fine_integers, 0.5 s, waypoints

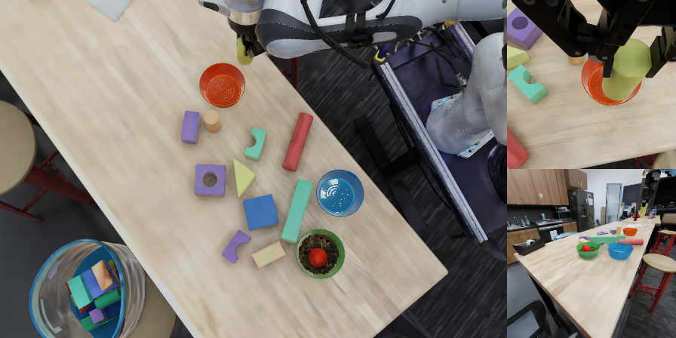R 457 -363 229, 2 0 -100, -1 -100 0, 36. Camera 668 71 1243, -9 -17 -98, -88 47 0
45741,-36322,22861,31399,-214,311,3627

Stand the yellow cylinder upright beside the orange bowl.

41977,-40033,16339,31401,51,44,0
